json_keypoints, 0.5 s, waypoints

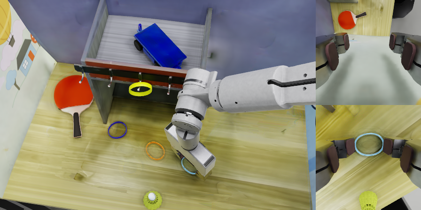R 406 -116 17, 12 -11 -99, -64 -76 1, 61. L 427 433 514, -1 -3 -100, -100 0 1, 102. Camera 61 -51 1092, 45 7 -89, 15 -99 0
{"right": {"points": [392.4, -103.3, 135.6, 432.5, -85.0, 16.8, 380.1, -147.2, 17.4]}, "left": {"points": [427.5, 436.2, 634.1, 365.9, 433.2, 514.5, 487.9, 432.9, 513.8]}}

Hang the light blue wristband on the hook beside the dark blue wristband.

{"right": {"points": [401.7, -60.1, 280.9, 452.4, -33.4, 168.1, 415.1, -104.0, 163.0]}, "left": {"points": [427.5, 436.3, 634.2, 365.9, 433.3, 514.6, 487.9, 433.0, 514.0]}}
